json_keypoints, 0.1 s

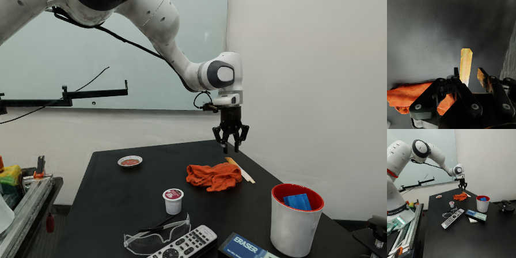R 692 171 45, -1 -14 -99, 100 -6 0, 41. Camera 322 -488 346, 31 91 -28, 95 -32 0
{"arm": {"points": [692.9, 187.6, 164.0, 661.2, 173.1, 45.2, 722.0, 169.3, 45.0]}}

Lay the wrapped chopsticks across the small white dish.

{"arm": {"points": [692.7, 164.8, 154.2, 661.6, 166.1, 34.3, 722.8, 161.9, 34.1]}}
